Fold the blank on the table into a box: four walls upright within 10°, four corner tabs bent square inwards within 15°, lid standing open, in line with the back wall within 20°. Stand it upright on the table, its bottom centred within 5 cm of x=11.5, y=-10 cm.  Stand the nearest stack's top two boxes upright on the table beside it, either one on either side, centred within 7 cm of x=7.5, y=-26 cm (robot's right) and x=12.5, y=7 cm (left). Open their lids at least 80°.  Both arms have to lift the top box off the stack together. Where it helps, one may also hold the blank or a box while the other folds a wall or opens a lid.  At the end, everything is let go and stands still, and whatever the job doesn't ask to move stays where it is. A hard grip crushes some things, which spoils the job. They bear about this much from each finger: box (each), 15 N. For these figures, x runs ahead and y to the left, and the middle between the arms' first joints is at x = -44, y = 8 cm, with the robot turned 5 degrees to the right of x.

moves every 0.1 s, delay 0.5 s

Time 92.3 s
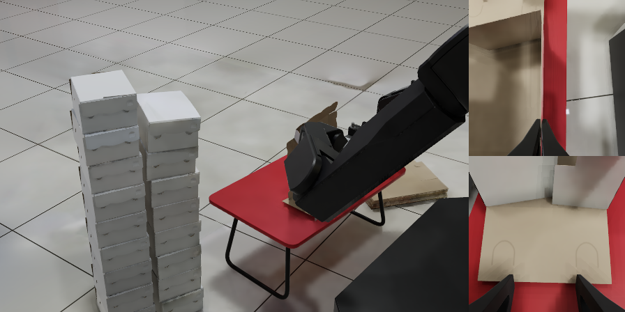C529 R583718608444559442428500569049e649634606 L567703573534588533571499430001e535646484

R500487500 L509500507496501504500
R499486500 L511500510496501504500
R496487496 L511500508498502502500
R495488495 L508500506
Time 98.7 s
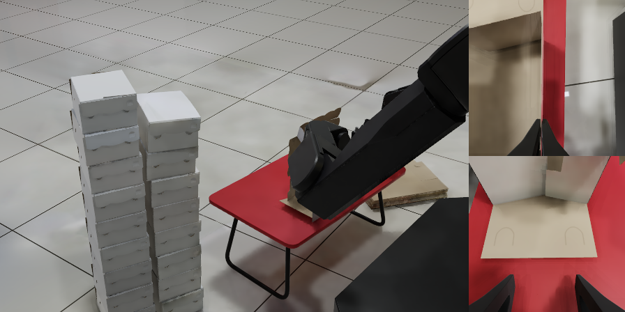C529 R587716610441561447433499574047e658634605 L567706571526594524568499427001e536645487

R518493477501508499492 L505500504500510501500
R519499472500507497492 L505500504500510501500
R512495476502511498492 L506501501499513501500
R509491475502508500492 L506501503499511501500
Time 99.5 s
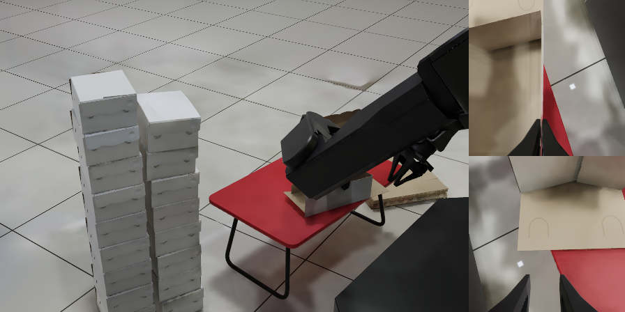C529 R604717593434569472461501592022e696643587 L569706569533593514542500409001e533638495

R498521497499501499495 L504500504
R497516500 L504500504
R494510499 L504500503
R492507498
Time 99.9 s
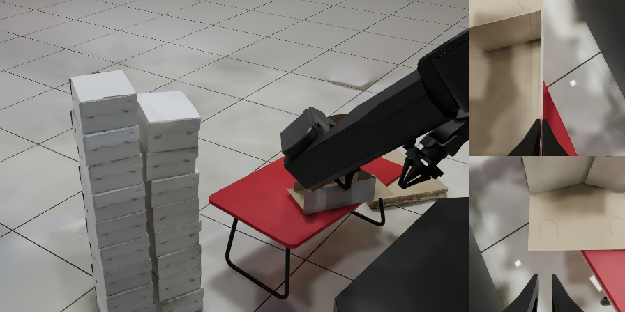C529 R608717587433570477468500595010e703644581 L569706569534594511534499406001e533636499

R491505497
R491504497
R491503497
R490502496
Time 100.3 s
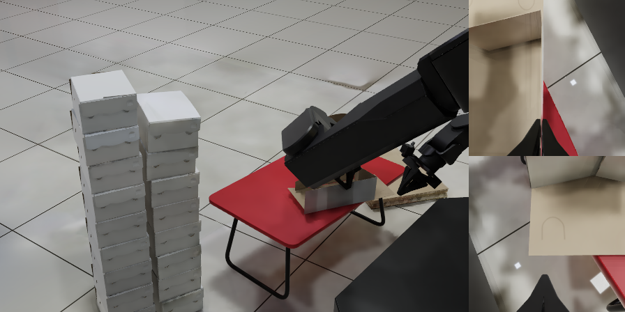C529 R607722586432570477468501595000e701646579 L570706570533594511533499405001e533635500

R493502497
R495502498
R496502498
R497502499
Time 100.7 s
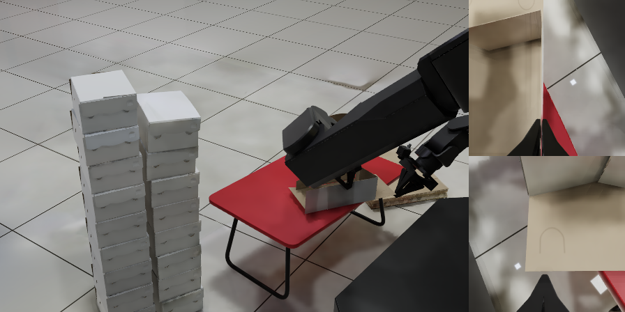C529 R605723585432570477468501595000e699648579 L570706570533594511532499405001e533635500

R496502498
R497502499
R497501499
R498500499
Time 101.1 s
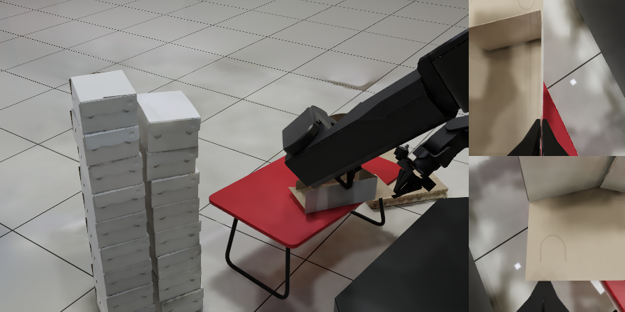C529 R604723585432570477468501595000e698648579 L570706570533594511532499405001e533635500

R498500499
R498499499
R498499499
R498499499
R498499499
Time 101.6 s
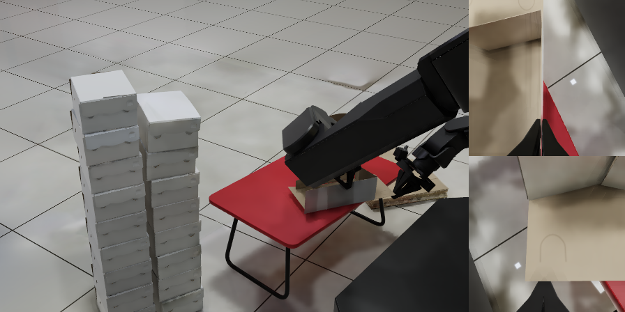C529 R603724585433570477468501595000e697649579 L570706570533594510532499405001e533635500

hold
R498492499
R497485499
R494477499
R492473499500499504500
R489472501500499506500
R490476503499500505500
R489481507499500504500
R486482511500500505500
R485485512499501506500
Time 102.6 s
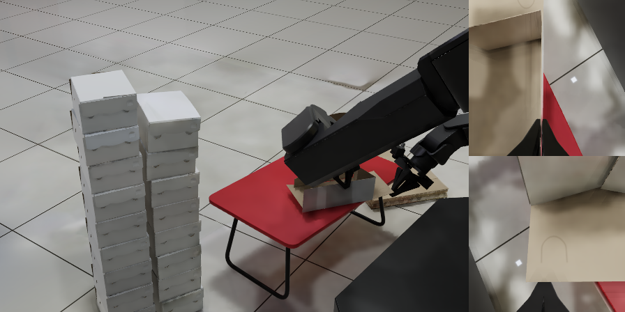C529 R602722584434572478469501595000e697649579 L569706571532594510532500405001e533635500

R489491508499501505500
R493497505499501503500
R497500506499501501500
R500502506
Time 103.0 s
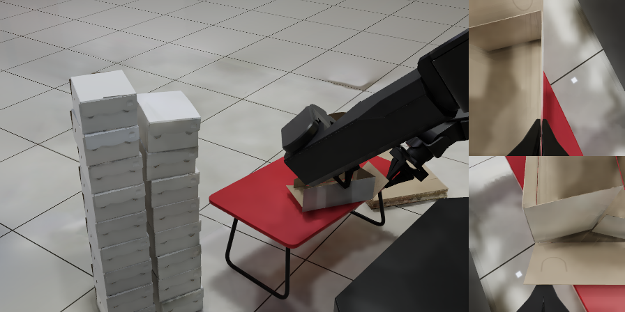C529 R596713584429566475468501595000e697649579 L569706571532594511532500405001e533634500

R500502505
R499503504499501500500
R497502504
R497503504
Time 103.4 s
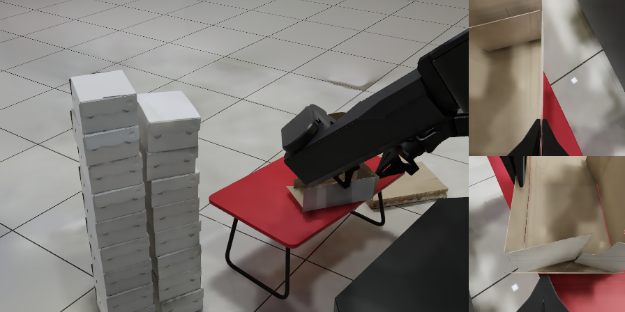C529 R590708585424560474468500595000e694650580 L569706571532594511532500405001e533634500

R501503503
R504503502
R506504503
R506504503
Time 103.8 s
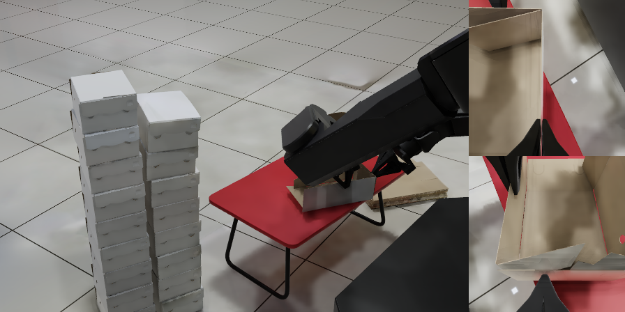C529 R588708585423558474468500595000e692650581 L569706571532594511532500405001e533634500

R506504503
R506504503
R505503503
R505502503
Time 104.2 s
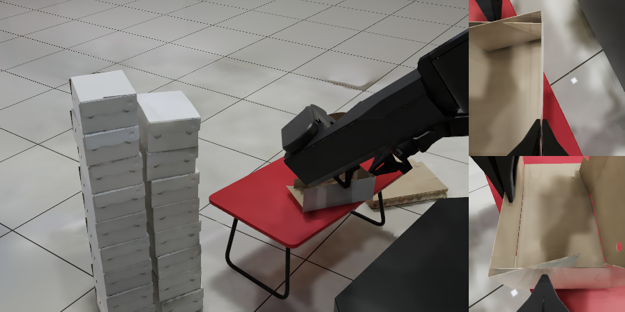C529 R586707586422558474468500595000e691651581 L569706571532594511532500405001e533634500

R503502502
R503501501
R502501501
hold
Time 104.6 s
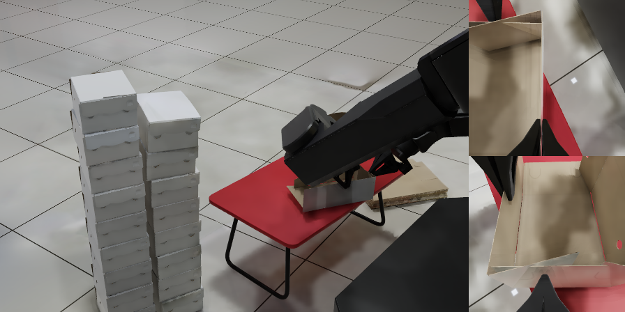C529 R586708586423558474468500595000e691651581 L569706571532594511532500405001e533635500

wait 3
R514496507503497500506 L502500499500493500500
R527492514505494500506 L505499499500486500500
R526494513505495499506 L504500496501490499500
R513492508508492499507 L498499495501489499500
R502489505511486500506 L491499497500483501500
R498484508513484501506 L494499496500481500500
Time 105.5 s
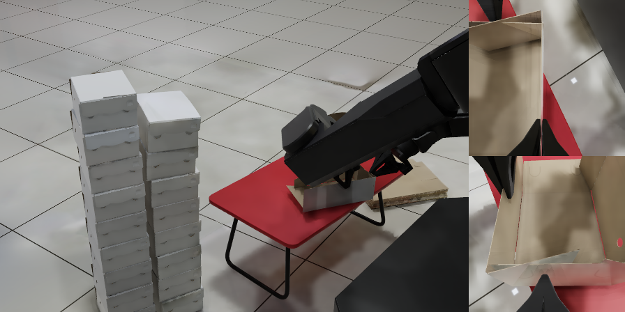C529 R586708586423558474468501595000e691651581 L569706571532594511532500405001e533635500

R496481517515484501505 L499500494500482500500
R496482512513484501506 L499498496501482500500
R497485508513484500505 L497498497501482500500
R498484509513483500506 L496499497500482500500
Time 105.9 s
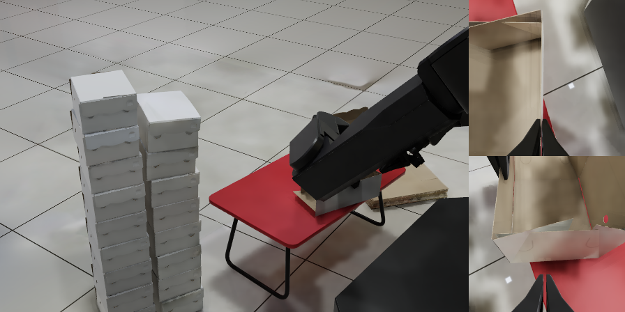C529 R596707591427562471459493591003e696644586 L575706571530594516549499413001e536642495

R498483510513483500500 L496499498500482500500
R497483511514484500506 L496500499501482501500
R498484509513484501500 L498499500501483501500
R497485507513483501506 L497499499500490500524
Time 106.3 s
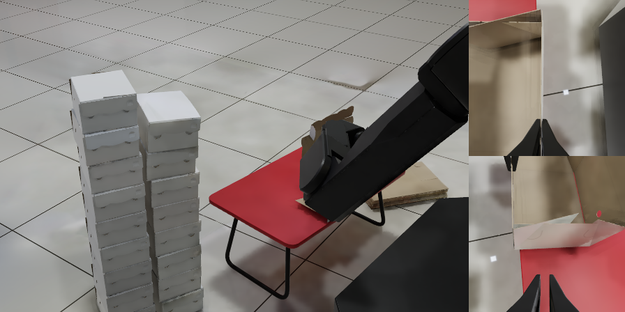C529 R596703596434568469440478577008e693638594 L577706571525594523569499428001e540649488

R497486508513483500500 L498499500500497500524
R495487504512484500506 L495483502501499500527
R494488501511485500500 L494467502501499500513
R495491497508489500500 L494464505503499500507
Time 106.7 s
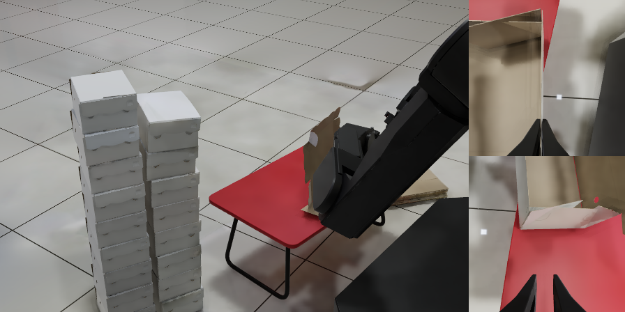C529 R597699601442575468425466557014e691631601 L578706570518594528585499448001e546655482

R493492496508489501500 L484472494508497499520
R493493497510487501500 L475479482511495497519
R493493496508489501500 L468484475509495498511
R491492495508489501507 L467497468508494497518e481497451
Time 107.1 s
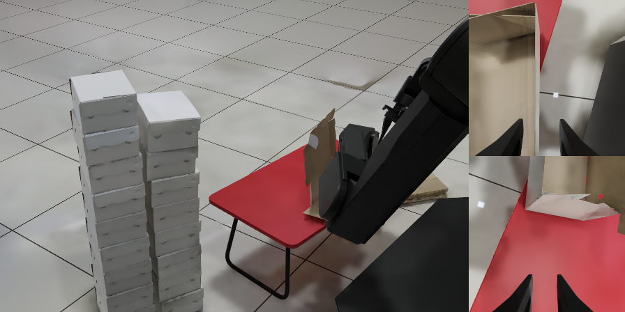C529 R598695605450582471415460534020e688625606 L579704569517595527588498452031e548657480

R492494495509487500507 L470496472512494495518e484495448
R491493493508488500505 L468498469510494497510
R490493493508488501505 L466502467509494497518
R491494493509487501500 L469499469512495496517
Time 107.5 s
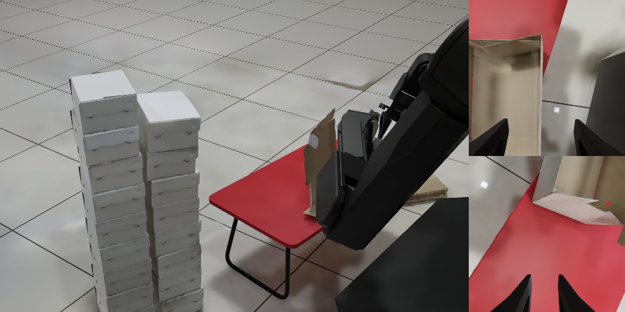C529 R597694605455585474411458516021e685622609 L577693567520590538589499454052e545657474

R491494493508488501500 L467501469510495497510
R490493492508488501505 L466513471508495498510
R490493492509486500500 L468520477509496498509
R490493491507488501500 L470524479505497499506
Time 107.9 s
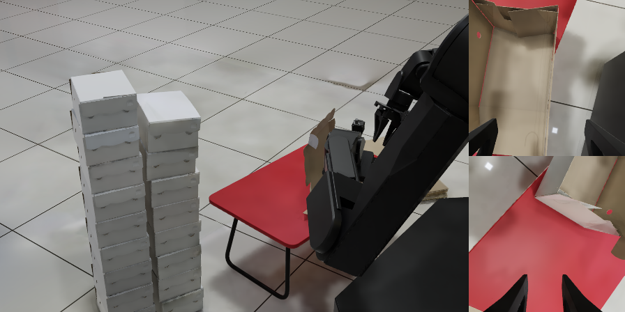C529 R595693605460589478409459498028e682620611 L569692557524581553592499460073e541656455

R488493490508488501500 L466533478503497499506
R489495490509486501500 L465534481505497499506
R488494489507488501500 L467534482502496500500
R486496487508487501507 L475524484497497501500
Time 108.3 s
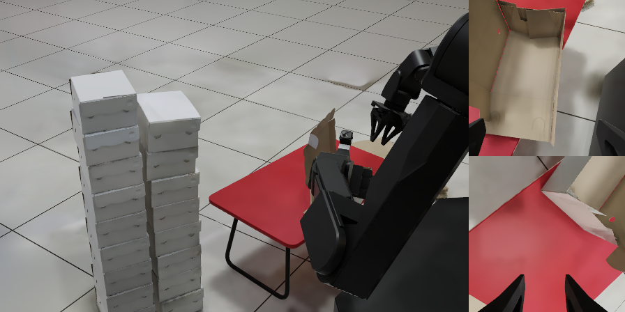C529 R594693605464592484410461480033e679618613 L563692549528567569593499463091e540654440

R483496485510483501507 L483511490497498502500
R480498479510481500507 L485503495499498502500
R478499478511481500500 L486502494498498502500
R478500476511481500505 L486503494498498502500
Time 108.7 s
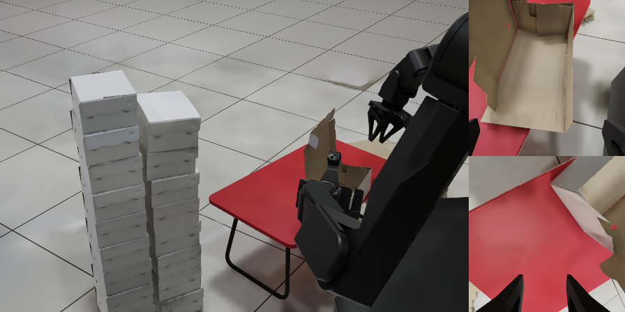C529 R593692606467594491414466462034e675615615 L556701544531557577593499463099e540652434

R478501475510481500500 L486502495
R484499480505488501500 L488502496
R485499482505490501500 L492502497
R486499485507489500500 L496501499
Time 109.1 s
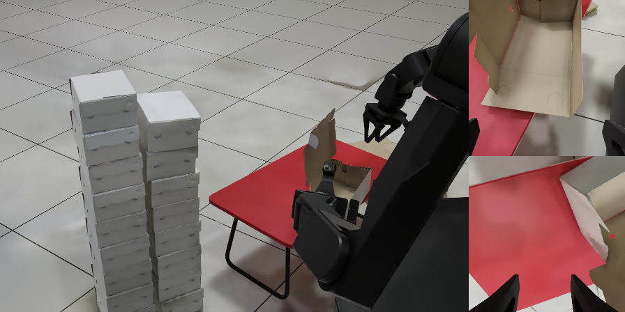C529 R590692605470595501422476442042e670613616 L555704542530557576593499464099e540652433

R483500481506487500500 L497500500
R486498483503491501500 L498500500
R490498486502493501505
R489498487503492501505
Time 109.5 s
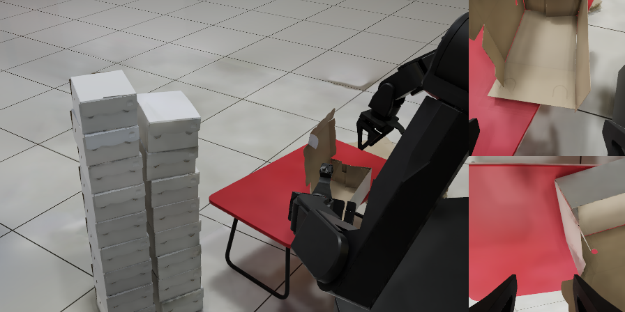C529 R585693600470595508434485426045e661613617 L552705541529559576594499465099e539651432

R486498485504490501500
R485498484504490501500
R487498485504491501500
R489497487502494501500
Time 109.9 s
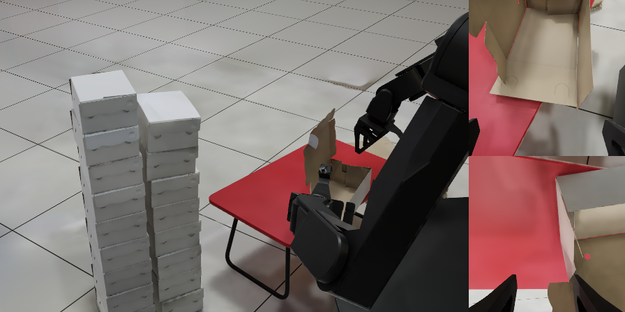C529 R583694598470594513442493419046e656613617 L552705541528559576594499465099e539651432

R492497489500496501500
R493496490499497501500
R493496491499497501500
R492496491499497502500
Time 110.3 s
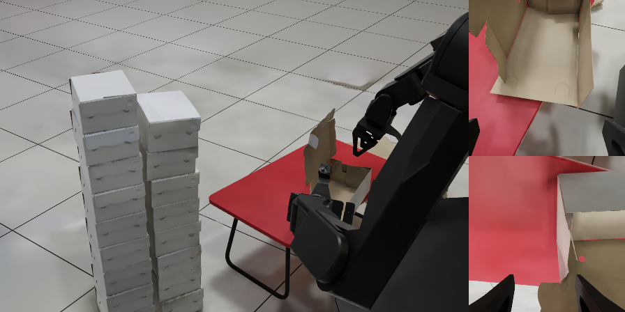C529 R580695596469594517450499414049e652613617 L552705541528559576594499465099e539651432

R493496491
R495497492
R496498495
R498499498
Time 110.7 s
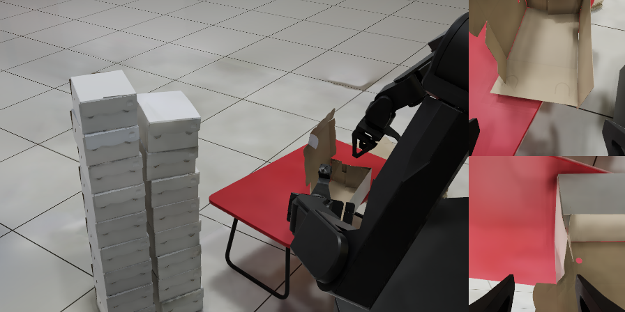C529 R580695596469594518451500413049e650613617 L552705540528559576594499465099e539651432

hold
hold
R494511500
R490523502
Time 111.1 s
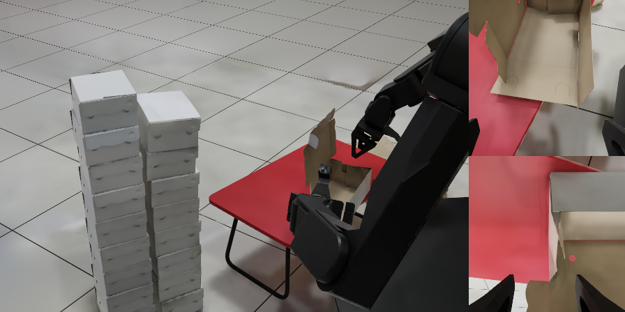C529 R579694594468593516453499412049e650613617 L552705540528559576594499465099e539651432

R490531505
R498533508501502497500
R503524508501503497500
R503520507500502498500
R502519506
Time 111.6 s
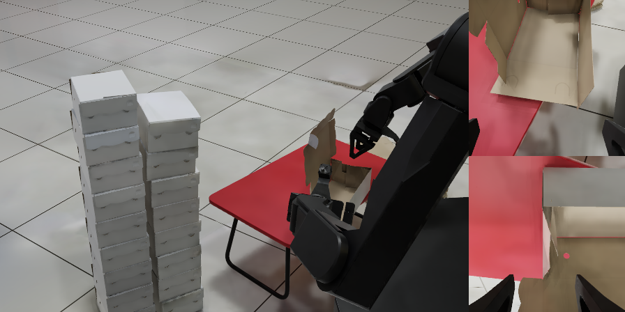C529 R576695593465593515455498411049e648613616 L552705540528559576594499465099e539651432

R503520506500502498500
R504515505500503498500
R504513504500502498496
R504513503
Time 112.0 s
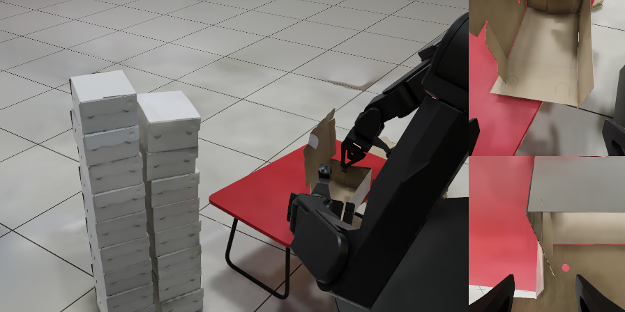C529 R572702594465592516455499411049e644617614 L552705540528559576594499465099e539651432

R503514504
R504515503
R504515504
R505513503
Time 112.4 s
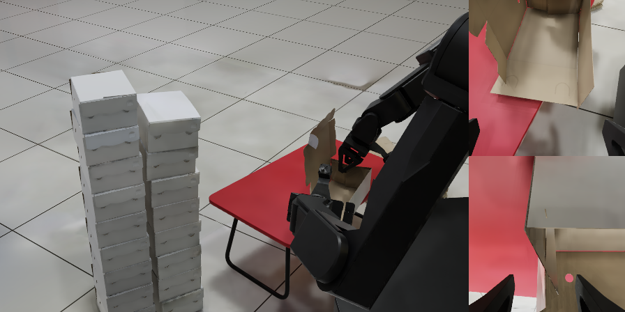C529 R571706595466592516455499411049e643619613 L552705540528559576594499465099e539651432

R506510503500502498495
R506508501499502498495
R506508501499502498492
R506508501500502498492
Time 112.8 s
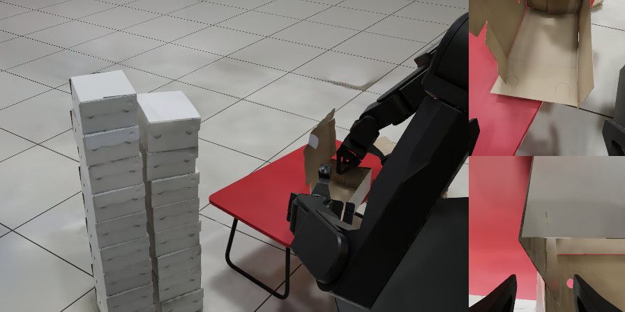C529 R570708596465592516455499411045e642620613 L552705540528559576594499465099e539651432

R506507502500502499492
R504505500499501499492
R503503502500501499492
R502501503500501500492
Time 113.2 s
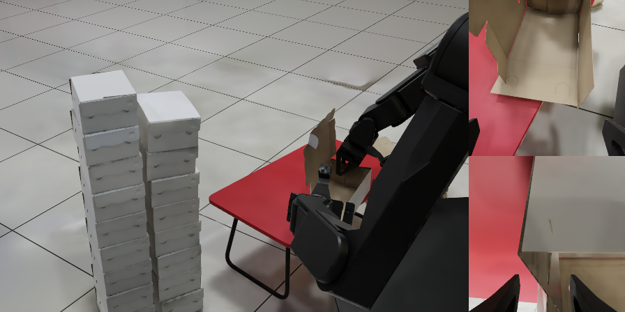C529 R570709596466592517455499411039e641621612 L552705540528559576594499465099e539651432

R500500501500500500492
R501500501500500500492
R501500501500500500492
R501501501500500500494
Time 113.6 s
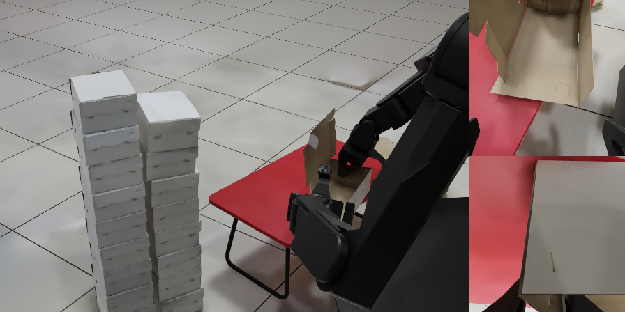C529 R571711596467593517454500411026e642622612 L552705540528559576594499465099e539651432

R501500501500500500495
R501500501500500500495
R501500500500500500495
hold
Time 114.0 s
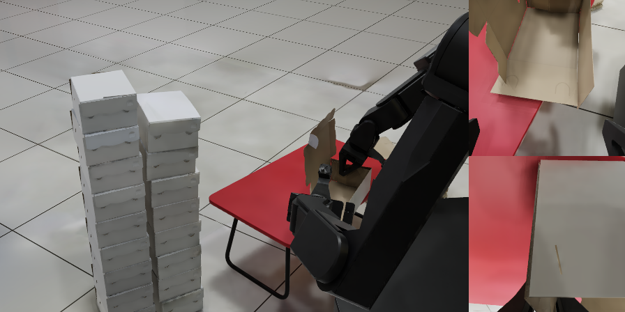C529 R571711596467593517454500411014e642622612 L552705540528559576594499465099e539651432

hold
hold
R500500499500500500506
hold
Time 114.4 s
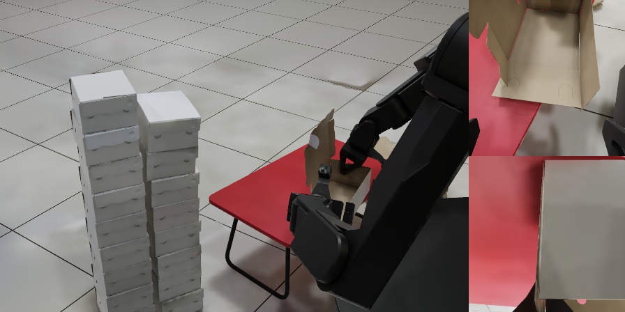C529 R571711596467593517454500411002e642622612 L552705540528559576594499465099e539651432

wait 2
L504509505500498500500
L507517510500496500500
L514520515500495499500
L524518520501495497500
L520512522501496497500
L510507522500496498500
L497502522500497499500
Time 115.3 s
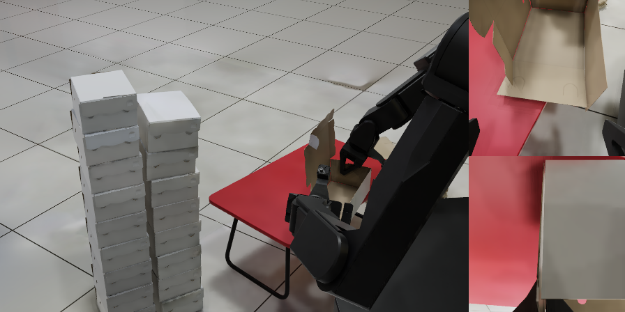C529 R571711596467593517454500411002e642622612 L550707541525560576595501468099e540652433

L490500521
L492497525501504499500
L500496529502508499500
L514497527502510499495
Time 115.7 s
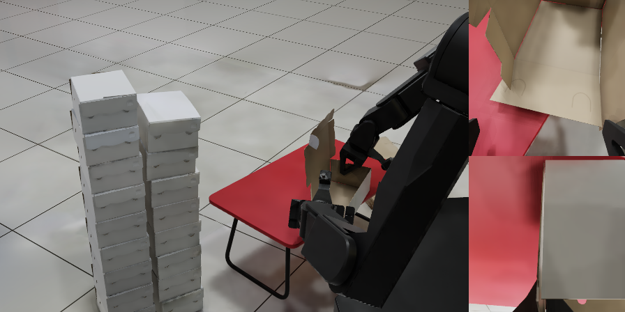C529 R571711596467593517454500411002e642622612 L552712546519559578597501475099e544656437

L524500521500511499495
L526501514500511499492
L523499513501511499492
L516498511501507499492
